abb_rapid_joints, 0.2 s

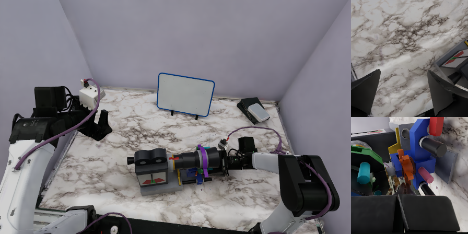R joints 5 101 42 -12 -70 18, 241 -120 80, 2 95 -32, 2 -32 -95, 0. L joints 10 63 73 -51 28 22, 288 290 286, 73 -33 -60, -42 -91 -1, 82. Camera -77 5 810, 63 4 -78, 9 -100 3
T_ROB_R: MoveAbsJ [4.9,101.4,42.4,-12.1,-70.3,17.8], vmax, fine, tool0;
T_ROB_R: g_MoveTo 0.0;
T_ROB_L: MoveAbsJ [9.5,63.4,73.5,-51.2,27.8,22.0], vmax, fine, tool0;
T_ROB_L: g_MoveTo 81.5;

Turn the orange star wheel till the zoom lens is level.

T_ROB_R: MoveAbsJ [5.7,100.9,40.6,-11.5,-69.2,19.3], vmax, fine, tool0;
T_ROB_L: g_MoveTo 81.2;
